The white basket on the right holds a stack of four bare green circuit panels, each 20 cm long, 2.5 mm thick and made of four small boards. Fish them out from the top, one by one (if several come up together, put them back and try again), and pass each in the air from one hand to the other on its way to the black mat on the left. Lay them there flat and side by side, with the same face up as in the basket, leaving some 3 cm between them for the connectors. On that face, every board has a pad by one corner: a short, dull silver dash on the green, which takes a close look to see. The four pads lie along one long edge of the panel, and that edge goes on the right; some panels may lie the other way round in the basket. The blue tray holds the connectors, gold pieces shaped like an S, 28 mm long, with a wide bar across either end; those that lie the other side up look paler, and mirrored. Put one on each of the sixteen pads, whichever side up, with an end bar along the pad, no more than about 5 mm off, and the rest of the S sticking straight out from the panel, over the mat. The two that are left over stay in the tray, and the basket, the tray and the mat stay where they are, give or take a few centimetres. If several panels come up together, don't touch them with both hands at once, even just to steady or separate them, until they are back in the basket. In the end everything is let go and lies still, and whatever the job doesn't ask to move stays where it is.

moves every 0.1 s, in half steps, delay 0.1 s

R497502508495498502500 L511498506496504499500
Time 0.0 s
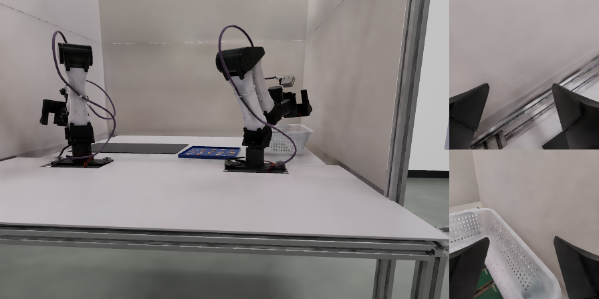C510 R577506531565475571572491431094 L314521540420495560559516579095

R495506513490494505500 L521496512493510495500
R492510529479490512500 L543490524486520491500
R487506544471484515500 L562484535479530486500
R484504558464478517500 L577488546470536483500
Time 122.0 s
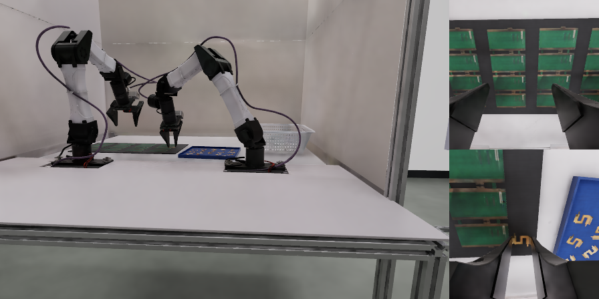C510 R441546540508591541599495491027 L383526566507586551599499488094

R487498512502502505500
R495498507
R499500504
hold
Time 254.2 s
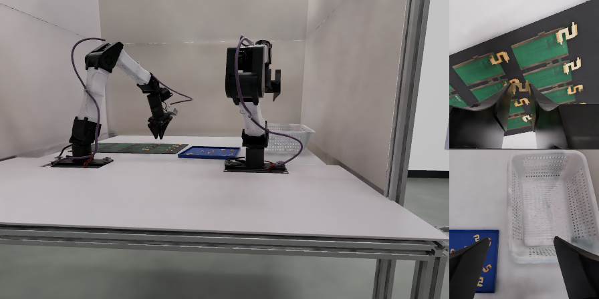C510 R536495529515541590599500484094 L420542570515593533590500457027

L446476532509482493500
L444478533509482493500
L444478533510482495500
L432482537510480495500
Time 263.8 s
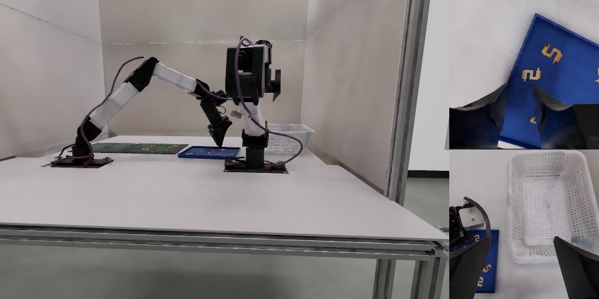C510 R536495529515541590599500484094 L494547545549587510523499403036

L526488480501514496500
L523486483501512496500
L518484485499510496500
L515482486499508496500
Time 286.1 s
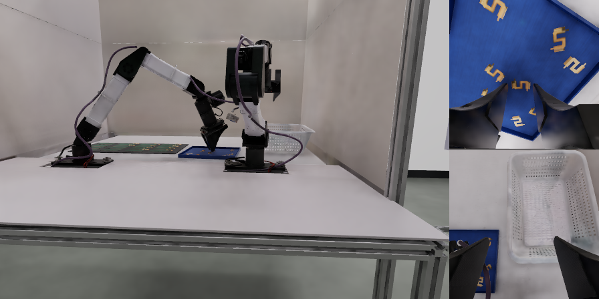C510 R536495529515541590599500484094 L486548523540591511530499404039

L492520497
L492520497
L492516497
L496510501
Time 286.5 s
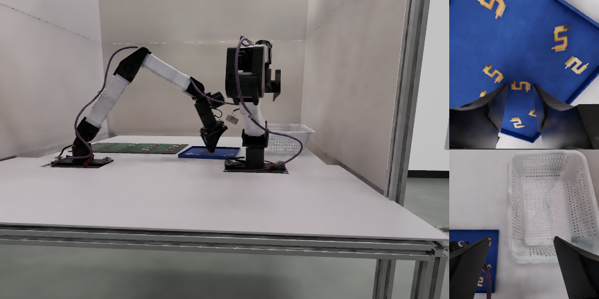C510 R536495529515541590599500484094 L485549522539591511529499404039

hold
hold
hold
hold
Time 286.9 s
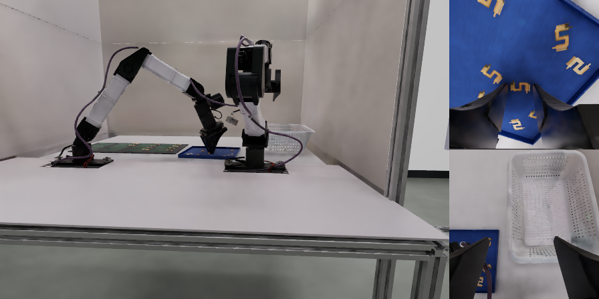C510 R536495529515541590599500484094 L485550522539591511529499404039

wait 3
L497502501
L497500501500498500494
L499500502500498500494
L499500502500498500488
L500500500500500500488
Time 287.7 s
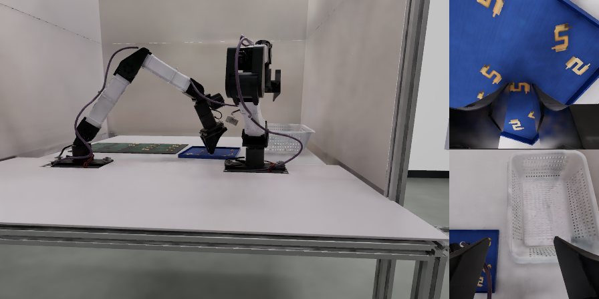C510 R536495529515541590599500484094 L485550522539591511530498405033

L500500500500500500488
L499500502500500500488
L499500502500500500494
L499500502500500500494
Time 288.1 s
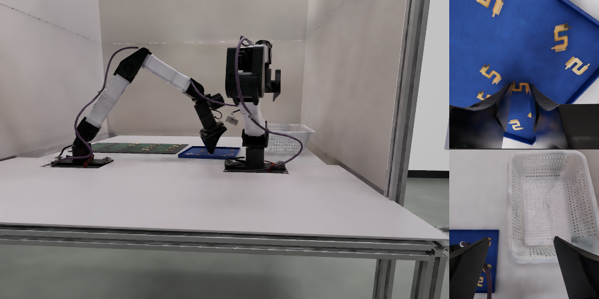C510 R536495529515541590599500484094 L485550522539591511530498405027

L500486500500500500494
L500470500500500500504
L500466500
L499460502
L503448503
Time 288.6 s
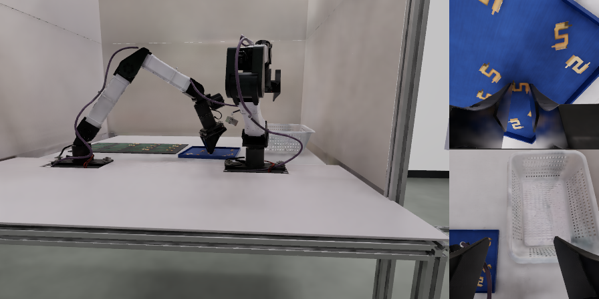C510 R536495529515541590599500484094 L485550522538592510530498405027

L507434505
L494428511502494494500
L478428515502490494500
L451434525502482494500
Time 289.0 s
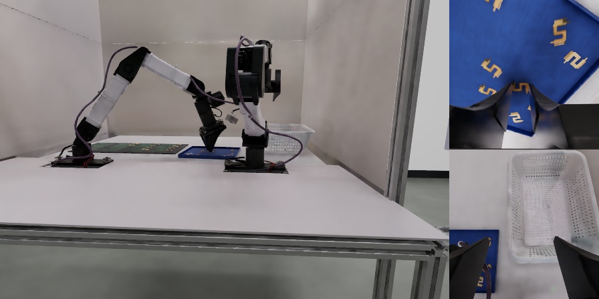C510 R536495529515541590599500484094 L484548522536593510530498405027

L429438534503474492500
L416448540505470493500
L416454545505466493500
L425458544505466491500
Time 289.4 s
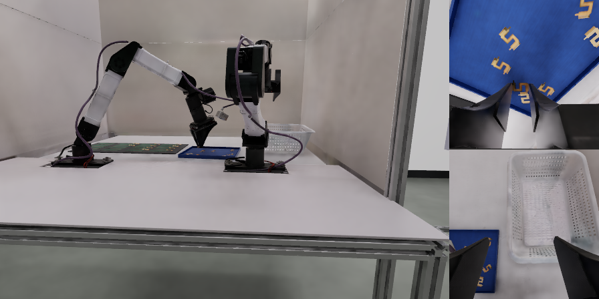C510 R536495529515541590599500484094 L472544525533593513540498408027

L425462544506466489500
L450464533506476489500
L449464535506476489500
L449464537506474489500
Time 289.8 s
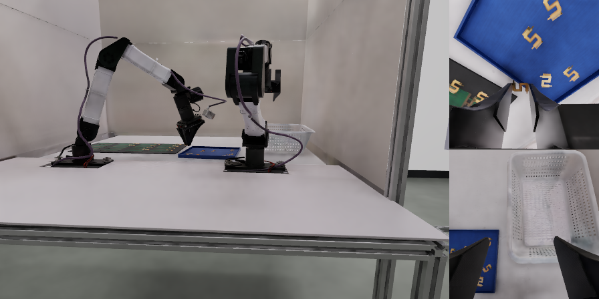C510 R536495529515541590599500484094 L460543529531593518553499415027

L429468539505470491500
L446468534507474492500
L447466536508474490500
L444470533507476492500
